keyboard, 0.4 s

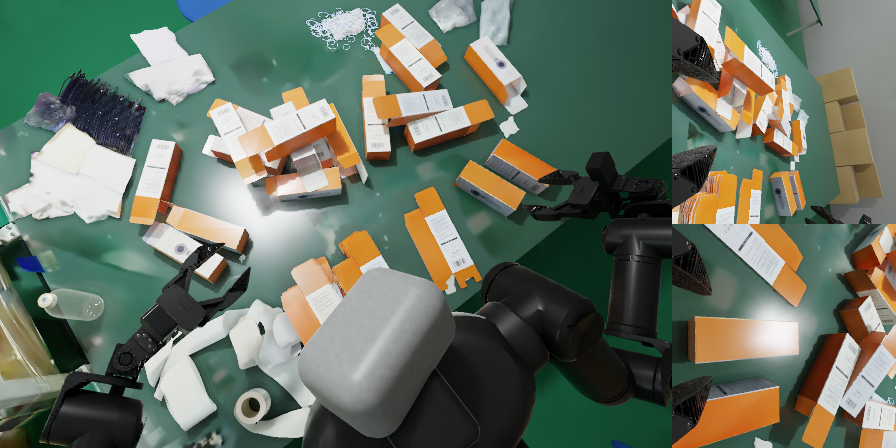R 493 960 366, -53 77 36, 57 0 82, 80. L -196 776 163, 57 32 75, 72 24 -65, 63. Camera 1091, 0 96 29, 100 0 0

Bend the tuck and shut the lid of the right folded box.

esc
